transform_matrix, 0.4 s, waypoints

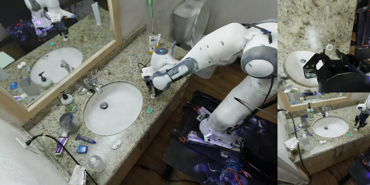R 420 -1 40, 0 9 -100, -96 29 2, 52. Camera 209 555 974, 27 -46 -85, -87 -50 0
matrix: -0.287 -0.958 0.004 0.420 -0.954 0.287 0.087 -0.001 -0.084 0.021 -0.996 0.040; gripper: 0.052

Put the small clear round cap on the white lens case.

matrix: -0.293 -0.956 -0.004 0.417 -0.956 0.293 -0.005 -0.003 0.006 0.003 -1.000 0.013
